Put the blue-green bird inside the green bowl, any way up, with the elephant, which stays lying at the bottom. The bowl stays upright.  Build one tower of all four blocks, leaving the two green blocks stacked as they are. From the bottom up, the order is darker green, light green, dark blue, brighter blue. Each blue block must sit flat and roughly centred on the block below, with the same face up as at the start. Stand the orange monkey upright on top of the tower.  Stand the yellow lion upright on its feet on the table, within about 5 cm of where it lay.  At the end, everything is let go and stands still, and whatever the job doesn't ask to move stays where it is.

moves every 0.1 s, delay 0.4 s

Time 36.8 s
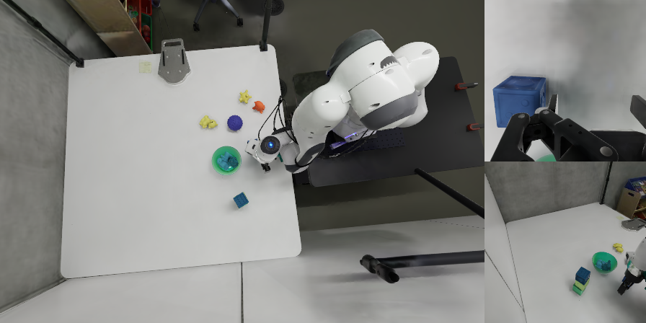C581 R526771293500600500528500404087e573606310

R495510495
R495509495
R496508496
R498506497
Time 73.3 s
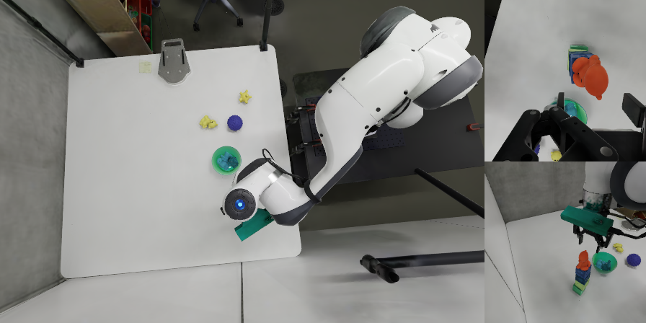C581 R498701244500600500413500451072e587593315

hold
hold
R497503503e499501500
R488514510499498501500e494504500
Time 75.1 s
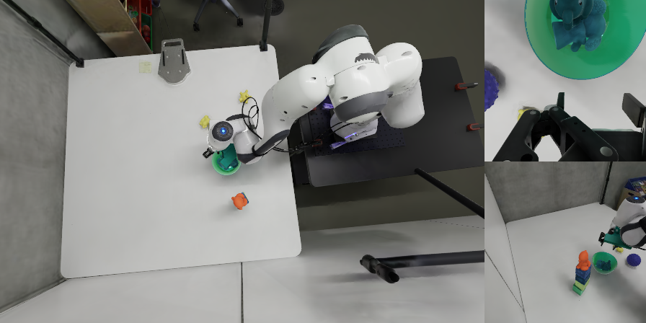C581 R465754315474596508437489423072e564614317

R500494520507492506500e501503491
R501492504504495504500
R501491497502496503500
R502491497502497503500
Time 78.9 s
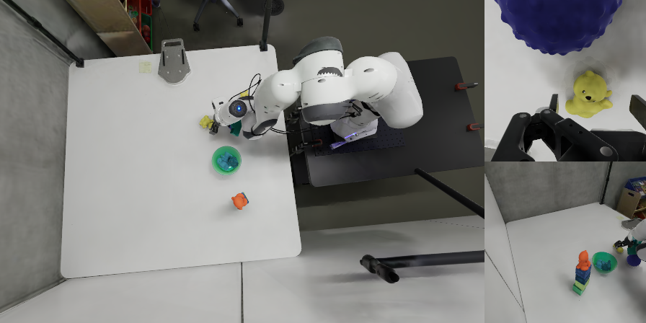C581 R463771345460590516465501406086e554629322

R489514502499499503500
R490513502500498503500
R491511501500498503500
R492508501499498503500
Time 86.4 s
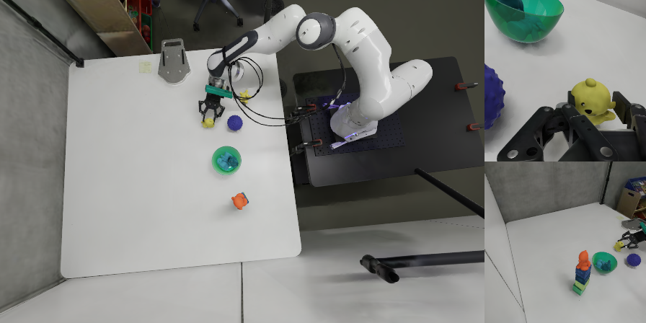C581 R456765344472544415407467514050e570663389

R500499498
hold
hold
hold
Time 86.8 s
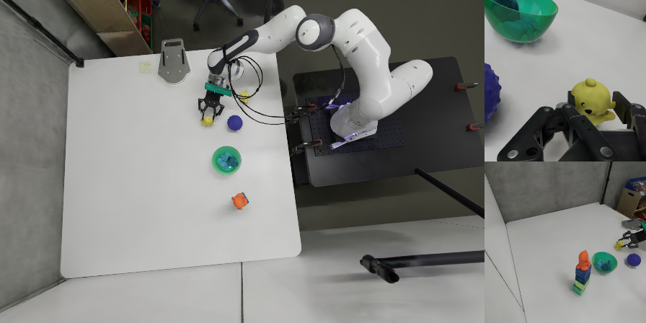C581 R455765345471542414407467516050e570665389

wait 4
R500504500
R499507500
R499507500501500500526
R499507501501500500526
R499506501501500500526
R499506502501500500520
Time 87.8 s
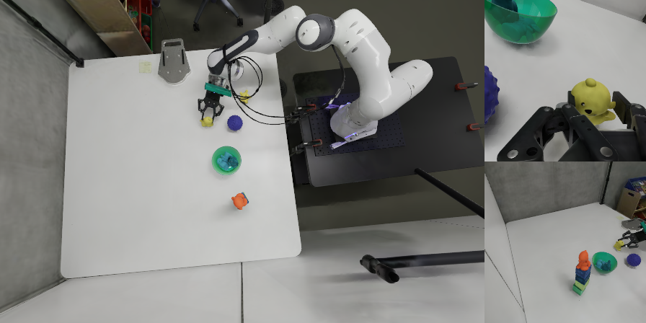C581 R455765345471542414407467516050e570665389

R499506502501500500511
R499506502
R499505501
R499504500
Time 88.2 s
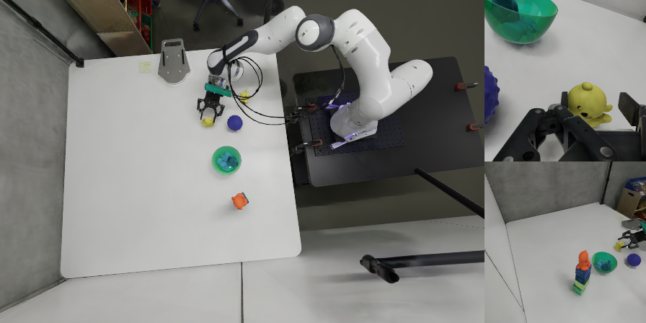C581 R455765345471542414407467516073e570665389

R499502500
R499502500
hold
hold
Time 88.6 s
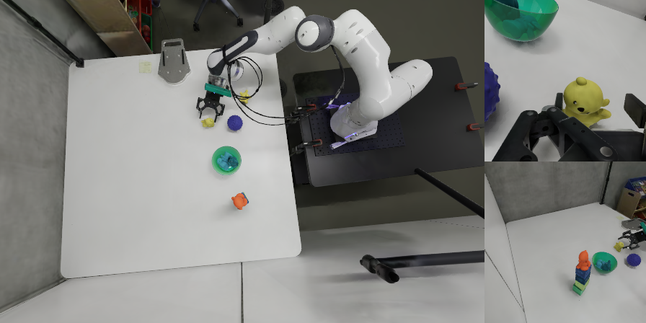C581 R455766345471543414407467515076e569666389

hold
R506486508500500501508
R513472516500500501508
R515465519500500501511
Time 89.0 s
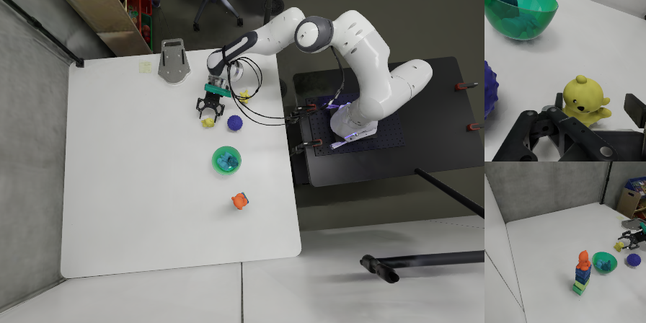C581 R455766345471543414407467515076e569666389

R518461517
R517457510
R516456502
R514466497
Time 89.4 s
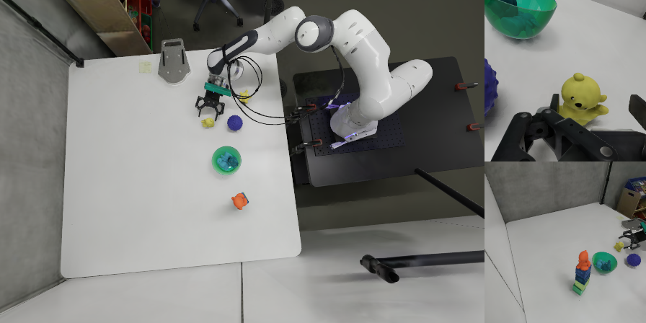C581 R455764348470543415407466516084e570664390

R513477495
R513486495
R512491496
R511493498
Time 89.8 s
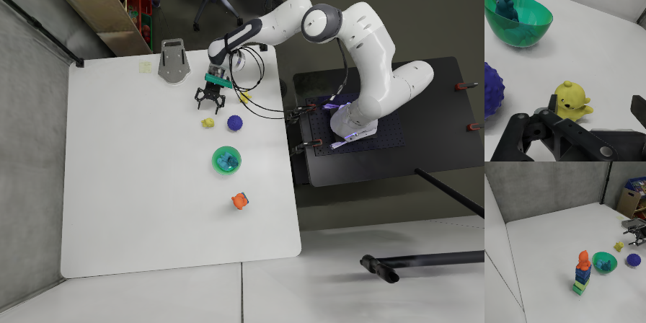C581 R456754352469542415408465516088e573658393

R510493499
R508493499
R506494498
R503497497
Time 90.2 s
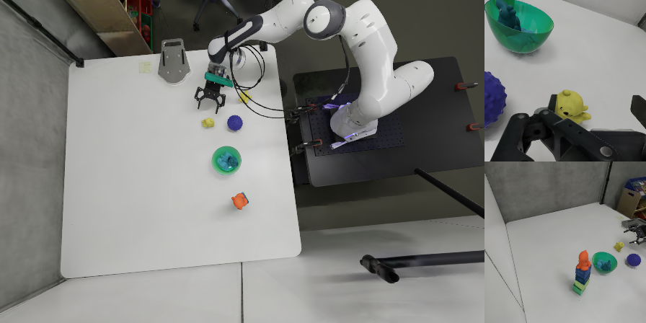C581 R457752351470542414407465515088e574655393

R501499497
R498501498
R497502499
R497502500
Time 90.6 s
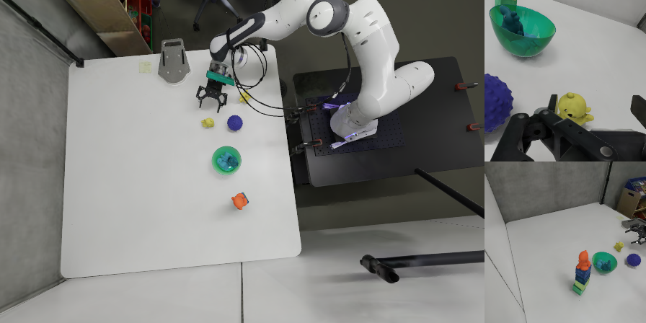C581 R460750352471542414407466515088e575653394

R497502501
R498502500
R498502500
R498501500
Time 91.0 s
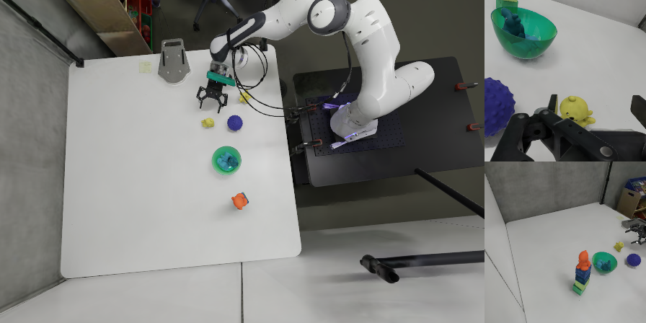C581 R460750351470542414407466515088e576652394

R498501500
R498501500
R498501500
R498501500
R498501500
R498501500
R498501500
R498501500
R498501500
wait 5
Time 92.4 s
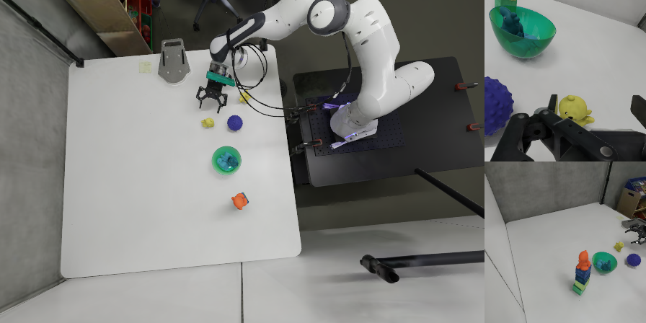C581 R459750351470542415407466516088e576652394

hold
hold
hold
hold
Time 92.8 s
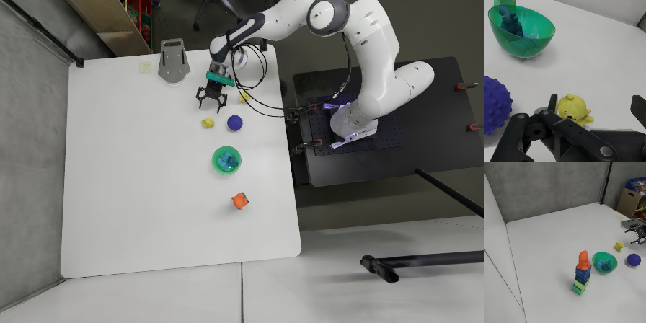C581 R459750351470542415407466516088e575653394

done
